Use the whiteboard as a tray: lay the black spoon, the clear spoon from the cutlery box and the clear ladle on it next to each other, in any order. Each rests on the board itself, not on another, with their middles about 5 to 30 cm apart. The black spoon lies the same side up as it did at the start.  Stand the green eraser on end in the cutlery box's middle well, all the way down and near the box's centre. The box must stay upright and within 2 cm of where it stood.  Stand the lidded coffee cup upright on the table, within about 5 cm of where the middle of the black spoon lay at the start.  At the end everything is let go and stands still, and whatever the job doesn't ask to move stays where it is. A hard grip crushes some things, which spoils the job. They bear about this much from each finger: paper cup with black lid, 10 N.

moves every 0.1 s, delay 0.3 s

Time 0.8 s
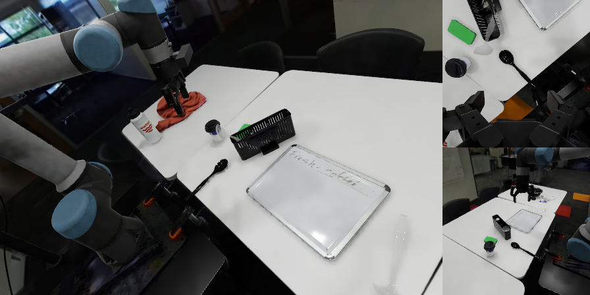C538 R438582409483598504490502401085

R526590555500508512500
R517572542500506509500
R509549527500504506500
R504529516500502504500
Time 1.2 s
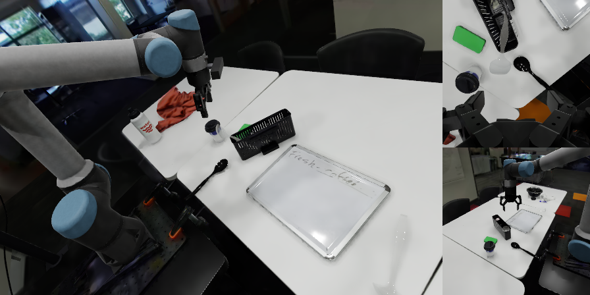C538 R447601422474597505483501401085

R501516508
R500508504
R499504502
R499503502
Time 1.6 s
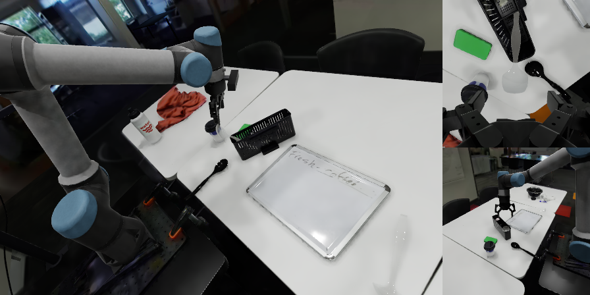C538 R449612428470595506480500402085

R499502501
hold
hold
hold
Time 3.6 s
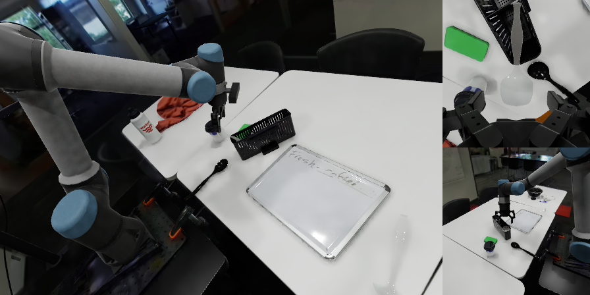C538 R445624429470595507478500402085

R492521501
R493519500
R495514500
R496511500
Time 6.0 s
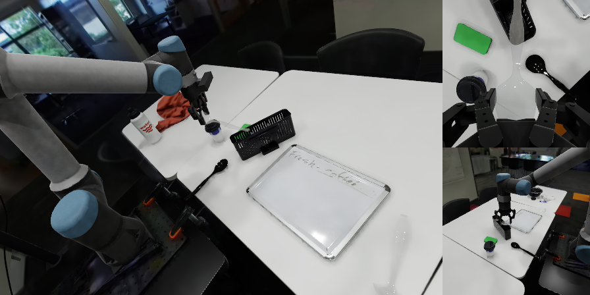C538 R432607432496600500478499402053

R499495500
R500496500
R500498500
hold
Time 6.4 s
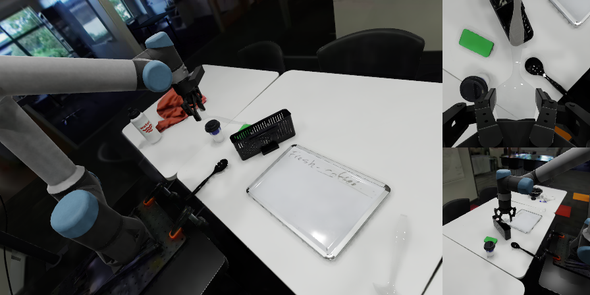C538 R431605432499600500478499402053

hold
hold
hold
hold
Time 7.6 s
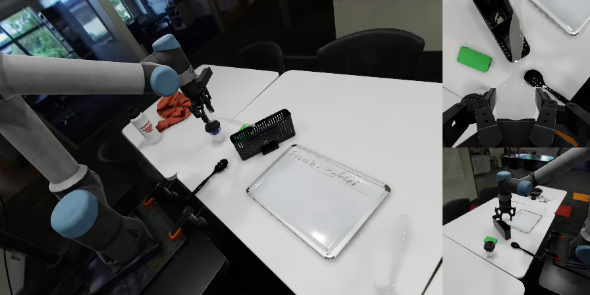C538 R446613427506600496467498406053

R582561431492524487490
R585570414490528485490
R568557427492523488490
R567562415490526486490
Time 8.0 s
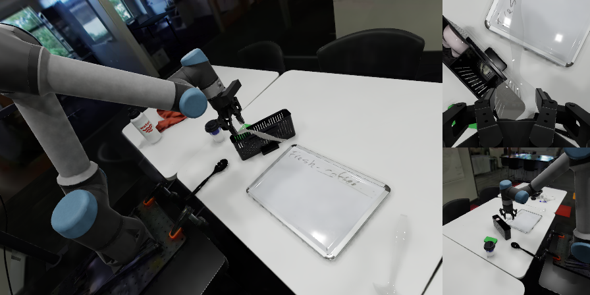C538 R467627413516598487449497414053

R558560412490525487490
R550557414491524487490
R538547427492520490490
R525533449495514493490
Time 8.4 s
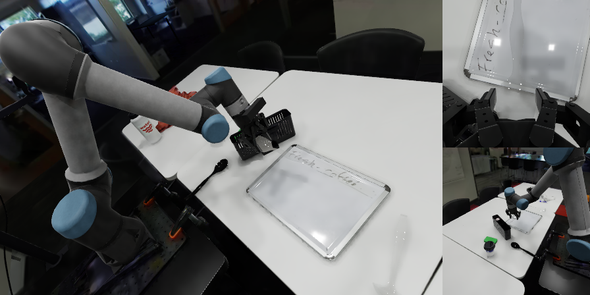C538 R485642394523594475431497427053

R514520469497509496490
R507511484498505498490
R504506492
R502504496
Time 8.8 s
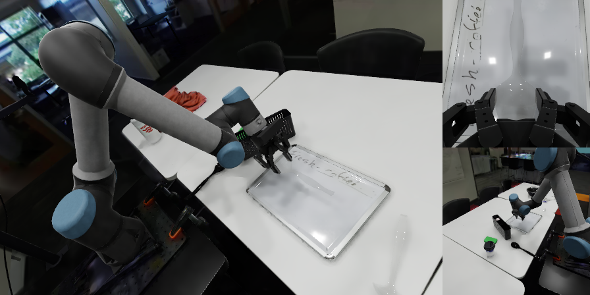C538 R494653377526590466421500439053

R502503498
R501502499
hold
hold
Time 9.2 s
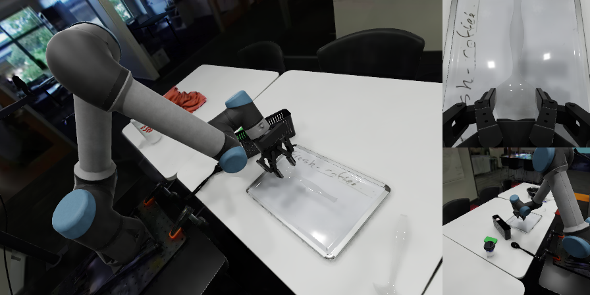C538 R494654376526590465420500440053

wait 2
R500505500
R500511500
R500516500
R500518500
R500518500
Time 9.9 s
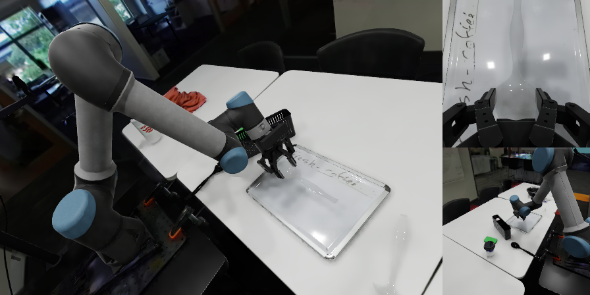C538 R494655375526590464419499441053

R500516500
R500514500
R500510500500499500521
R500507500500499500521
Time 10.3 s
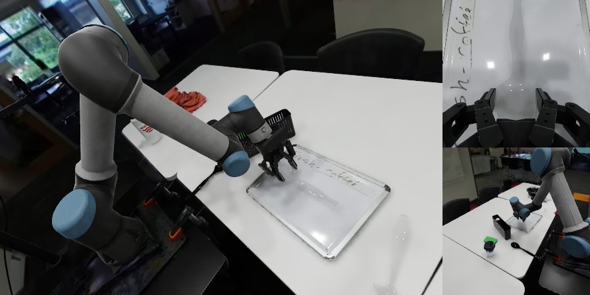C538 R494659375525590464419499441053

R500504500500499500521
R500502500500500500521
R500501501500500500516
hold
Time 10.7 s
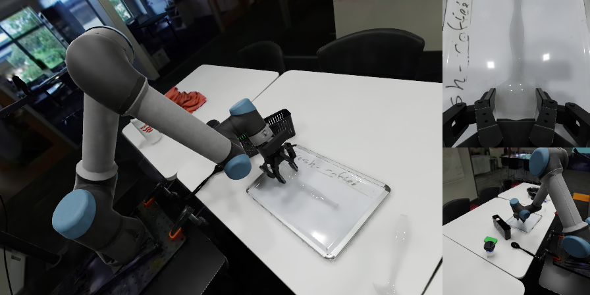C538 R494661375526590464420499440065

hold
hold
hold
hold
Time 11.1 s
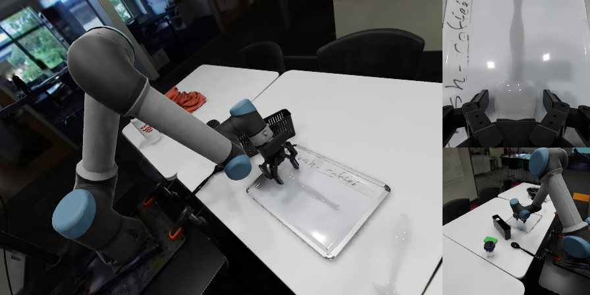C538 R494662376526590464420499440074

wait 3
R496486505
R491472510
R477457509501495501500
R465446506501491503500
R450443499501484505500
R440444492501479506500
R433446487501476507500
R429448484502475508500
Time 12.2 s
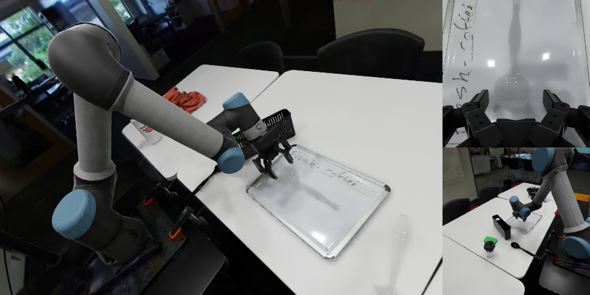C538 R489651378526590466422498437074

R435454485502477507500
R442460486502479506500
R459472490501485504500
R474482493501490503500
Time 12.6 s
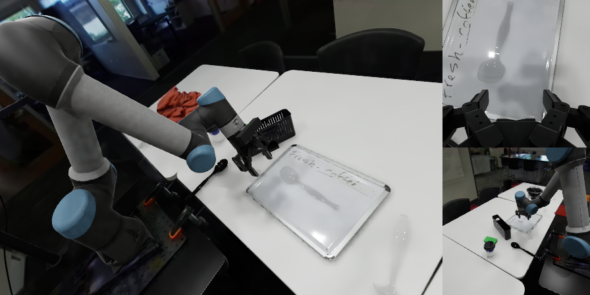C538 R471637374526593473438494421074

R485490496500495501500
R493494498
R496497498
R498498499
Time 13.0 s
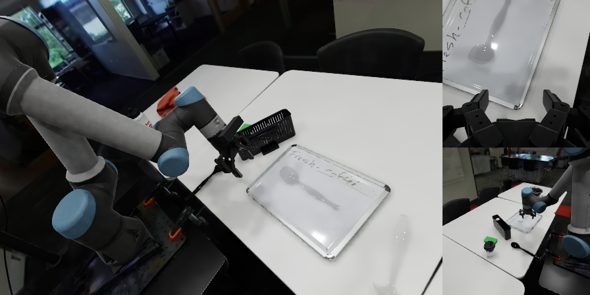C538 R463632373526594476447493416074

R499499499
hold
hold
hold
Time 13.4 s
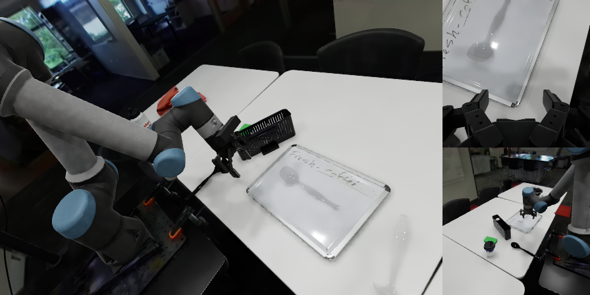C538 R462631372526593476447493415074

hold
R499501504500498501500
R495505514500491504500
R488511528501482507500
R478518545501471512500
R468524561501460515500
R457529573501451518500
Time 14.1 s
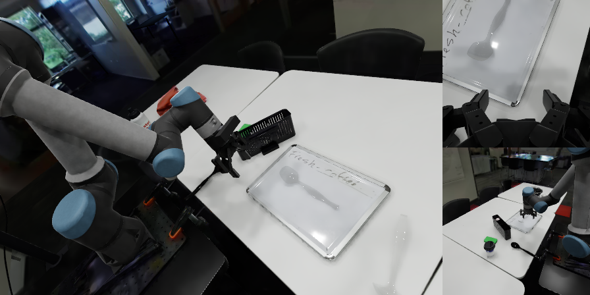C538 R461632375525594478453492412074

R448532580502444520500
R440533583503440520500
R434532581503439520500
R432530575504441519500
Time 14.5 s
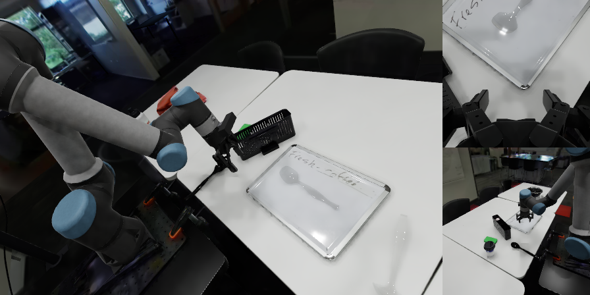C538 R454637388520597486484489402074

R435526566504446517500
R443522554504455514500
R456516540503466510500
R471511526502478507500
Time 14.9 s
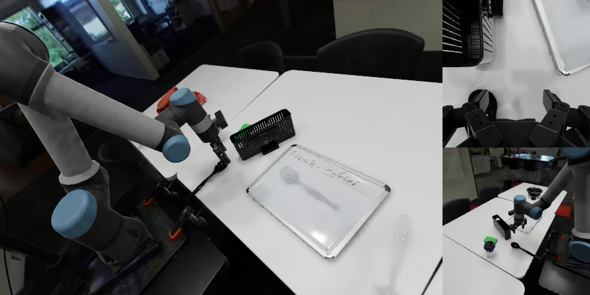C538 R437645409507600497539494408074

R482507515501487504500
R490504508500493502500
R495503504500497501500
R497502502
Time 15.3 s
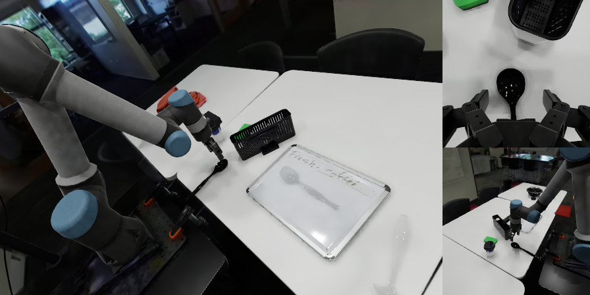C538 R429648417501600500559499419074

R498502501
hold
hold
hold
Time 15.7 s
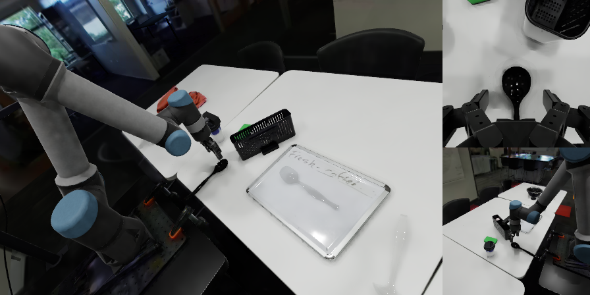C538 R428649417500600500560500420074

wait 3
R501505499
R501511499
R501517498
R500518497
R499520497
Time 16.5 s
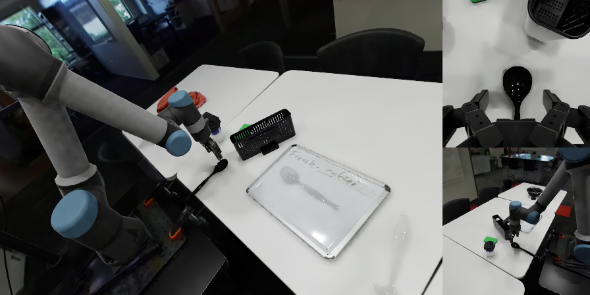C538 R428650417500600500561500420074

R499522496
R499523497
R499523497
R499524497
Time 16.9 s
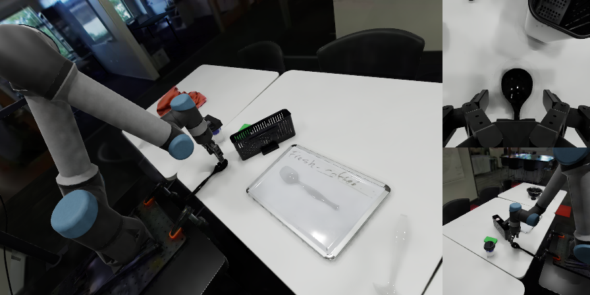C538 R428655417500600500561500420074

R499524497
R499525498
R499521498
R499518498
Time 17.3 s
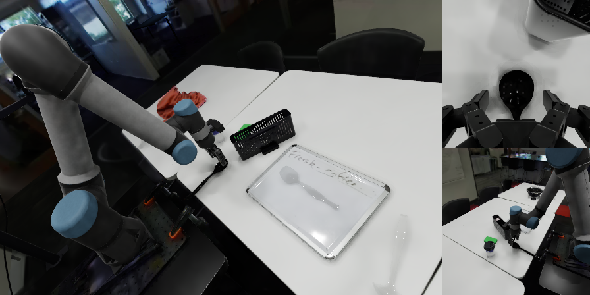C538 R428660417500600500561500420074

R500515499
R500511499
R501509499
R501505499500501500460
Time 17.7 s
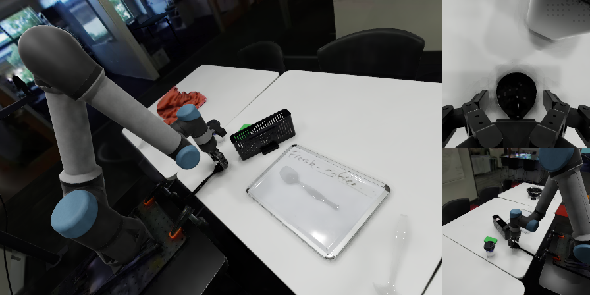C538 R427664416500600500561500420074

R501503499500501500460
R501501499500501500460
R500499499
R500499499500500500460
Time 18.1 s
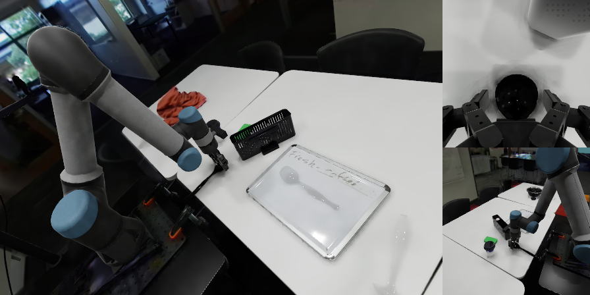C538 R427666416500600500560500420074

R500497499500500500460
R500482499500500500460
R501467498500500500460
R511454487500506500490
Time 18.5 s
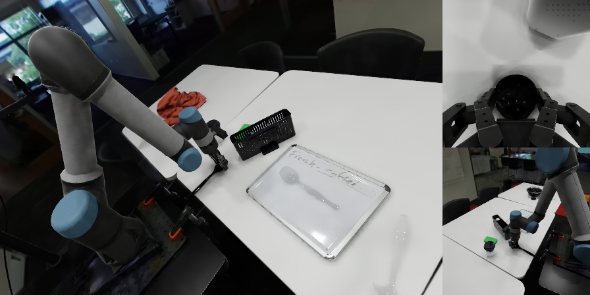C538 R427666416500600500560500420054

R521445475500512500490
R531443463500518500490
R539444454500523500490
R539451454500523500490
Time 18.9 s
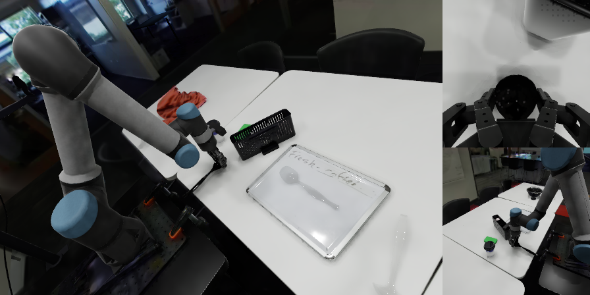C538 R429659415500600500558500419054

R536457457500522500490
R526469468500516500490
R517480479500510500490
R509488488500505500490
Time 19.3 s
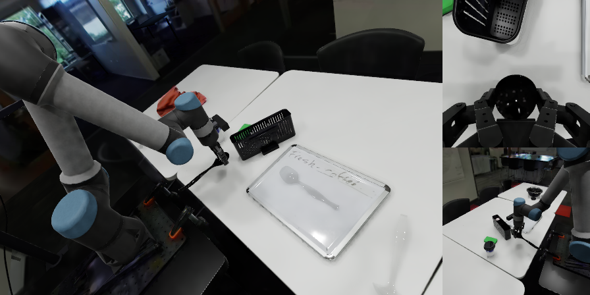C538 R439645403500600500541500409054

R504493494
R502496498
R501497499
R501497500
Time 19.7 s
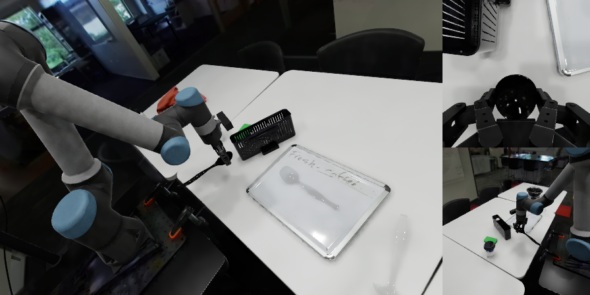C538 R442642400500600500535500406054

hold
hold
hold
hold
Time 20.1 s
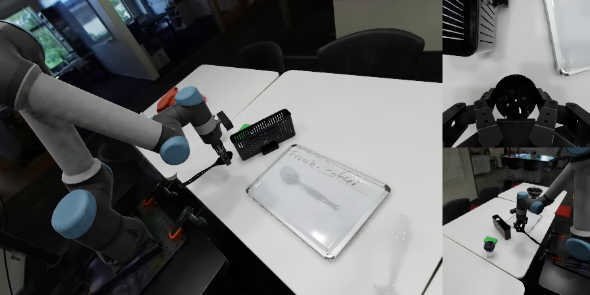C538 R442641399500600500535500406054

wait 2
R508502496500504500490
R532505484500516500490
R566509462500532500490
R601516434500550500490
R588514440500544500490
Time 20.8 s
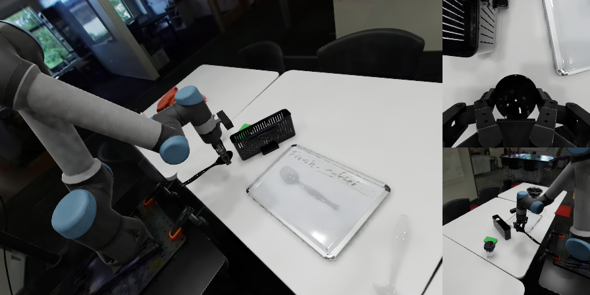C538 R444641399500600500533500406054

R605520413500555501490
R577516431500541501490
R590522404500552501490
R567518424500540501490
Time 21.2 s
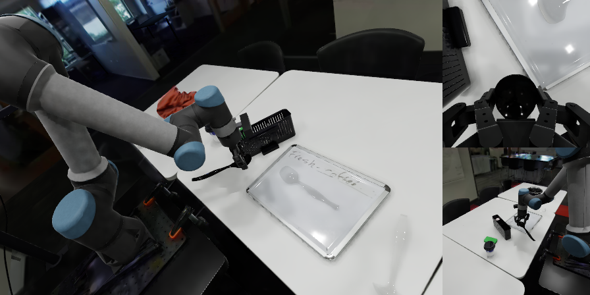C538 R468644383500600500492500400054

R576523397500549500490
R556518419500538500490
R560522400500544500490
R554524395500544500490
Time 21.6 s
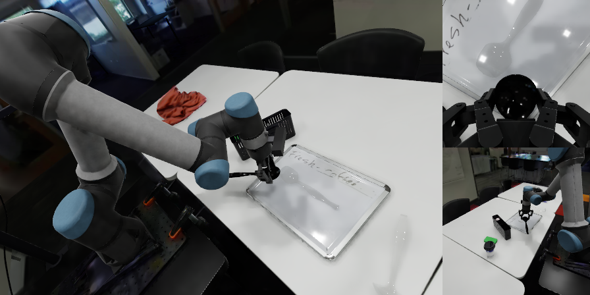C538 R487648363500600500456500410054

R545522405500539501490
R531517429500529501490
R517512455500518501490
R508508475500510501490
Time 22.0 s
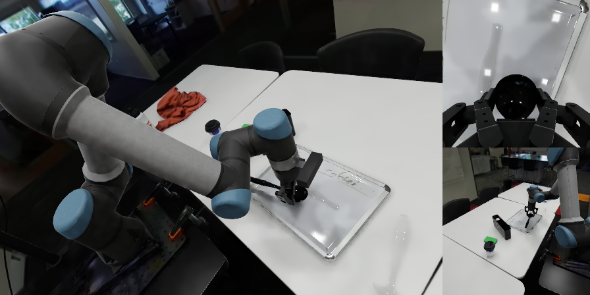C538 R499652342501600500430500428054

R503505488500505501490
R500504494
R499503497
R499503498
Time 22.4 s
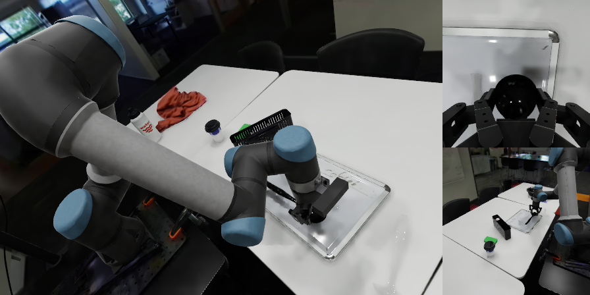C538 R504654332500600500421500439054

R499502499
hold
hold
hold
